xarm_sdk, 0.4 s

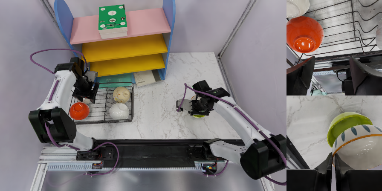R 202 -280 116, 16 3 -99, 98 -9 15, 4. L 261 344 168, 10 1 -99, -21 -98 -3, 67. Camera -109 14 859, 50 3 -87, 0 -100 -3
right.set_servo_cartesian([202.4, -279.6, 115.8, 171.2, -2.7, 85.1])
right.set_gripper_position(43)
left.set_servo_cartesian([261.2, 344.3, 168.0, -178.5, -5.6, -12.2])
left.set_gripper_position(683)

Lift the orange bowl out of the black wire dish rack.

right.set_servo_cartesian([199.7, -288.0, 116.5, 171.8, 0.3, 85.8])
right.set_gripper_position(0)
left.set_servo_cartesian([252.0, 383.3, 162.8, -168.8, 3.1, -16.2])
left.set_gripper_position(677)
